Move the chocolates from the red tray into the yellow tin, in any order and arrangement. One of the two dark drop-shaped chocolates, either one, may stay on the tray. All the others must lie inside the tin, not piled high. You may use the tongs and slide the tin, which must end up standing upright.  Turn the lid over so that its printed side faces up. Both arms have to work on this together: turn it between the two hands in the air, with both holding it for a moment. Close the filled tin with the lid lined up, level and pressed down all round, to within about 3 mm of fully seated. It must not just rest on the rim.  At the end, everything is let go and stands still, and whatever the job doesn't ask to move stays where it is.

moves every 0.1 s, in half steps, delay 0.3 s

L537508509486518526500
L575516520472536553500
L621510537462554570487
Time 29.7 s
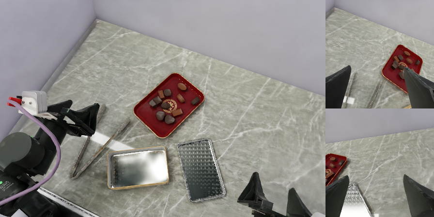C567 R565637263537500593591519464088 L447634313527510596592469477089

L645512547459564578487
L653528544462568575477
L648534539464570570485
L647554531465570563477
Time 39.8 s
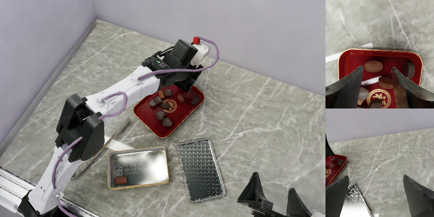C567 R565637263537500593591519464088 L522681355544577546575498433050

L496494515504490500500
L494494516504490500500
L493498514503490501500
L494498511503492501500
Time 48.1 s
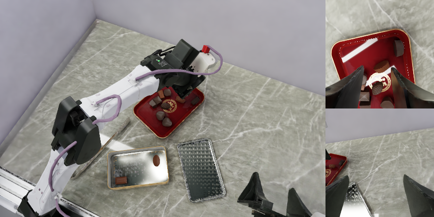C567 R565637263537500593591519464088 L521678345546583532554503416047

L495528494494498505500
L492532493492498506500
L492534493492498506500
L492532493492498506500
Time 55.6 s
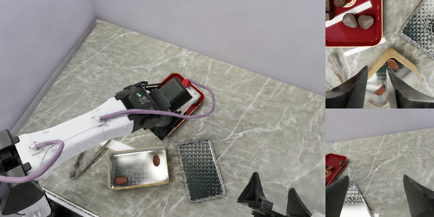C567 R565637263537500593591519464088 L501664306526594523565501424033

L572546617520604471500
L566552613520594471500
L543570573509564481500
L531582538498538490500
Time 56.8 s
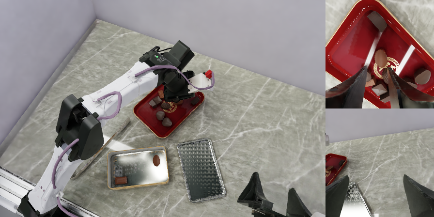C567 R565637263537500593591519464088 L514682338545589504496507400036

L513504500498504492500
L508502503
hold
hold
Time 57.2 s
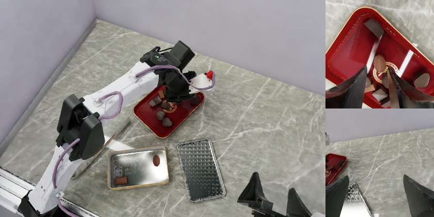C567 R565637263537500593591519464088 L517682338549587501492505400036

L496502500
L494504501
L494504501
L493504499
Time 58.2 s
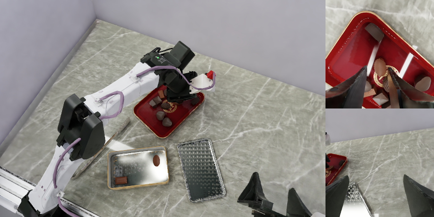C567 R565637263537500593591519464088 L518683338551586500491505401036

L497516497497500503500
L494534496494500507500
L494546496493500508500
L493558494492498510500
L492558493492500510500
L492552493491500509500
L493546494493500508500
L492546493493500508500
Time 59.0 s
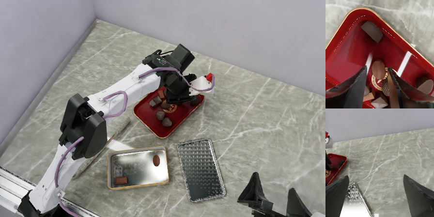C567 R565637263537500593591519464088 L517688337549587498491503400036

L493536494494500507470
L494532496494500507470
L494532496496500506479
L494532496496500506484
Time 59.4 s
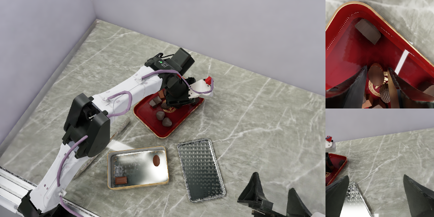C567 R565637263537500593591519464089 L517692337547588496491500400032

L494532496496500506484
L494532496496500506484
L503454507508498494490
L512378516521496484490
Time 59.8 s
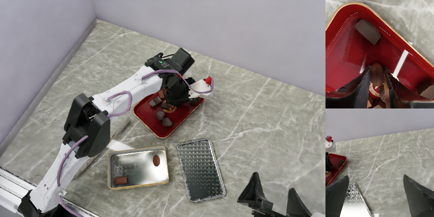C567 R565637263537500593591519464089 L517692337547588495491500400023

L507326490528490476490
L500276462535484471490
L482256423535482466490
L479256406536482459490
L460312380530484460490
L440370371522484466490
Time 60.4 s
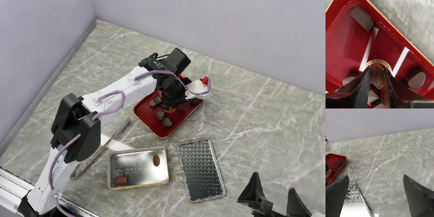C567 R565637263537500593591519464089 L512683333548588501495503400023

L421422371516482468490
L415444374516482468490
L410468377515482466490
L410486381516484464490
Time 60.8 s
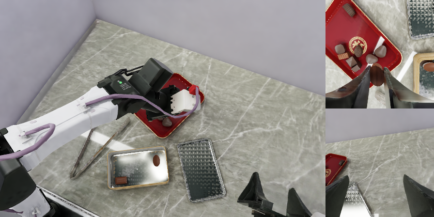C567 R565637263537500593591519464089 L502662312557581512502513401023

L417516397512486468490
L424538412508486474490
L453548440500492487490
L473552462497498497490
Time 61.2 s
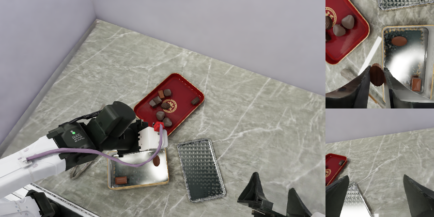C567 R565637263537500593591519464089 L482666290561577517509514401023

L499522487
L511500499503500492490
L517482503506500489490
L517478503506500489490
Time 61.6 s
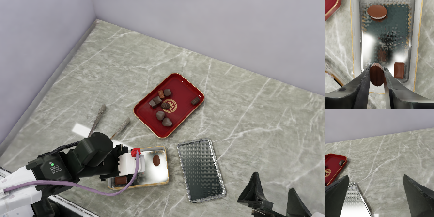C567 R565637263537500593591519464089 L471678278560578516512511401023

L516480501506500489490
L514480502504500489490
L514480502504500489490
L509484500503500492490
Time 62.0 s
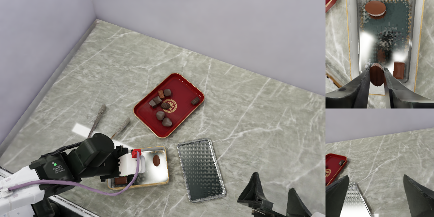C567 R565637263537500593591519464089 L471679278560579515511511401023

L506486499504500494490
L504492498
hold
hold
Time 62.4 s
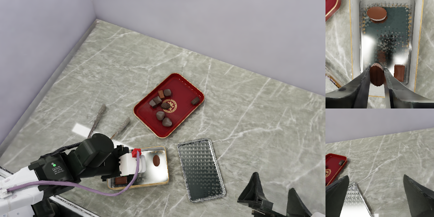C567 R565637263537500593591519464089 L472677278562577517512512401023

L496504500
L498504501
L498502501
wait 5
L495526498493500510490
L489550496486500517490
L484572490481500526490
L480582485479500530490
L482568484481502526490
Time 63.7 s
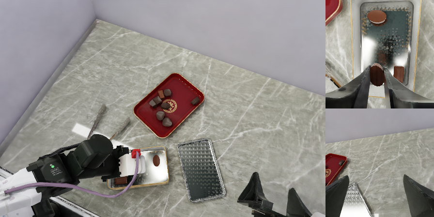C567 R565637263537500593591519464089 L473677278562576516512512401023

L481558487483500521490
L487540491489500514490
L490528492492500510490
L495514494494500507514
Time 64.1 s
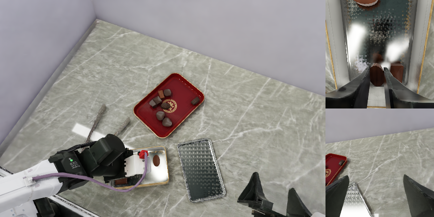C567 R565637263537500593591519464089 L470689276550586508511503401023

L497508497497500503507
L507460506509502487506
L517412512521504470500
L533356529534520464500
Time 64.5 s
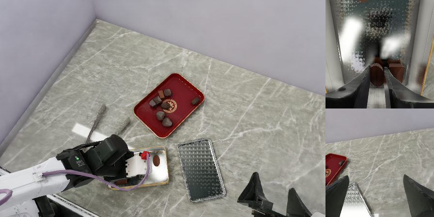C567 R565637263537500593591519464089 L469692275546588506511501401028

L544320539542536467500
L564364563530552499506
L577414581519564527506
L585478593507568543511
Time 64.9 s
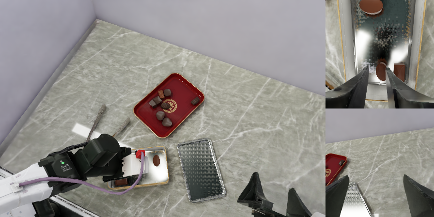C567 R565637263537500593591519464089 L472679278559580514509511401030

L580516593500570548507
L574532589497572541509
L576534593495572533505
L567558583491564528500
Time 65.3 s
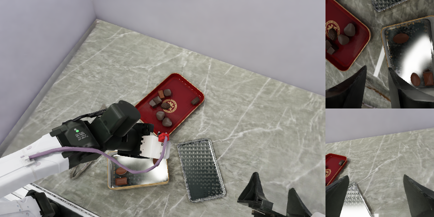C567 R565637263537500593591519464089 L488664294556582510484523404040

L555582571488558526500
L528590538484538523500
L511584515484522518500
L495550494485510511500
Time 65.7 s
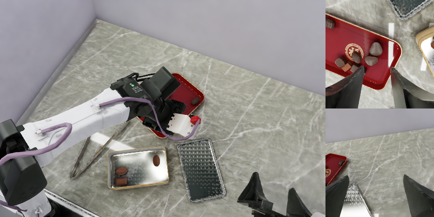C567 R565637263537500593591519464089 L504671313543590497454519413046

L495516494491506504500
L497496495494506501500
L500492496496506500500
L498492496496506500500
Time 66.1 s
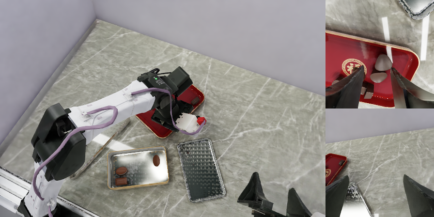C567 R565637263537500593591519464089 L506684317533594488444510418046

L497494495494506501500
L497498493494504501500
L497502493494502501500
L495508494494502501500
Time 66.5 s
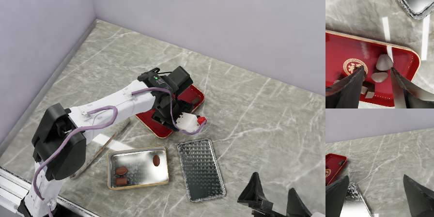C567 R565637263537500593591519464089 L507683317534593489444510418046

L497506497
L497504499
hold
hold
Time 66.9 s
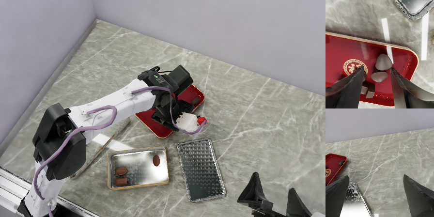C567 R565637263537500593591519464089 L507683316534593486442509419046

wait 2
L499518498497498503506
L496538495494498507506
L493552494492500510505
L492556493492498510500
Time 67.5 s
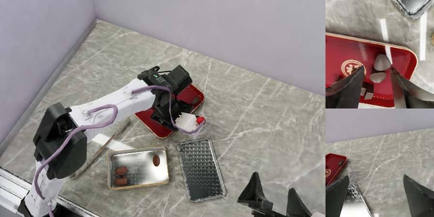C567 R565637263537500593591519464089 L506684316533593485442508419047

L492548493493498510500
L496536495494498507500
L493532494494500507500
L493536494494500507500
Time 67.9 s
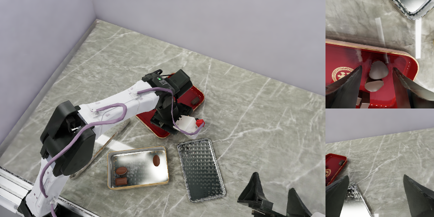C567 R565637263537500593591519464089 L505690315529594481442502419053

L496530495496500506467
L496530495496498506467
L493530494496500506477
L493530494496498506490
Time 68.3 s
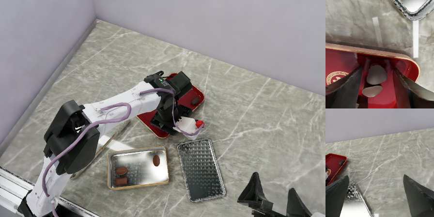C567 R565637263537500593591519464089 L505692315528594480442500419048

L493530494496498506490
L493530494496498506490
L505460506510494493490
L518390520521490479490
L509348500533466471490
L500304480544442462490
L477310445542424458490
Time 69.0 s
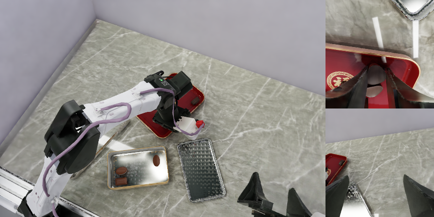C567 R565637263537500593591519464089 L505692315528594480442500419030

L470336426538414454490
L453398414524412451490
L435444413515410451490
L432478424509418454490
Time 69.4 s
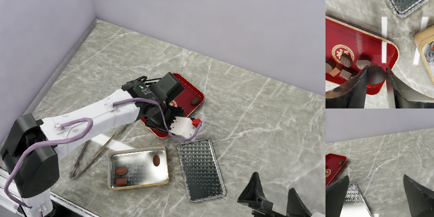C567 R565637263537500593591519464089 L500674308539592499462516409030

L436488433508428455490
L459508459504450471490
L473528475500470487490
L497516499503482492490
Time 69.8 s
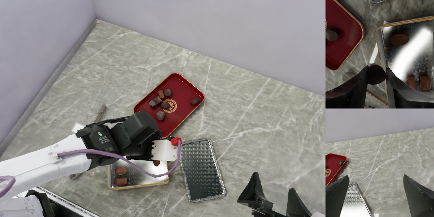C567 R565637263537500593591519464089 L486672289547587517497521402030

L503504507506488493490
L510488513509490491490
L513482514511492490490
L510482513511492490490
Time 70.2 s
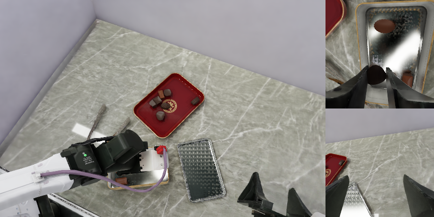C567 R565637263537500593591519464089 L480678283547586520510517402030

L510484513509494491490
L510484511509494491490
L506486508506496495490
L503488503505498496490
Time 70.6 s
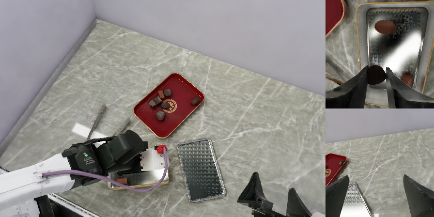C567 R565637263537500593591519464089 L480678283547586521511518402030

L501490502
L500492500
L500496500
hold
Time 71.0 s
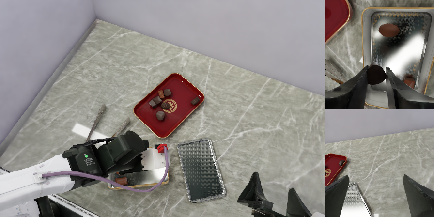C567 R565637263537500593591519464089 L481677284548584525514521403030

hold
hold
L494526496495500509490
L491550495491500518490
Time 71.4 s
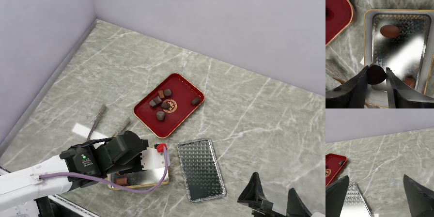C567 R565637263537500593591519464089 L481676284549583526514521403030

L485574492485500525490
L480592490483500530490
L480582490484500527490
L482568489487500524490
L487550491491500518490
L488540492492500515490
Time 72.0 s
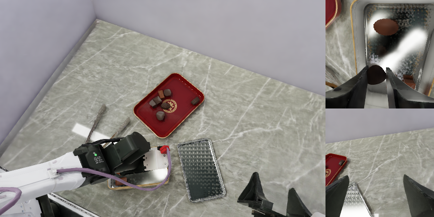C567 R565637263537500593591519464089 L480685283540589521512517402030

L491524495495500509514
L495516498496500506507
L509464505506500489505
L520418506512502473500
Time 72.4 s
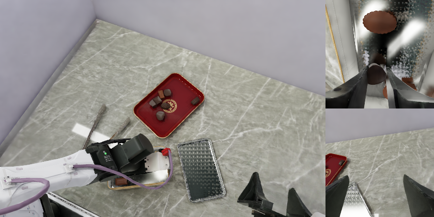C567 R565637263537500593591519464089 L478692282533593517511514402031

L540362525517492457500
L557324542518484448500
L588360572505474463500
L612406598492466477500
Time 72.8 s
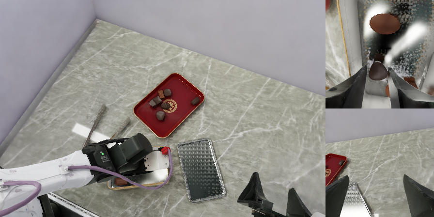C567 R565637263537500593591519464089 L479686284539589522513518403037

L624460619482460491493
L621500627476460496493
L614518632476458496491
L611518640478458490495
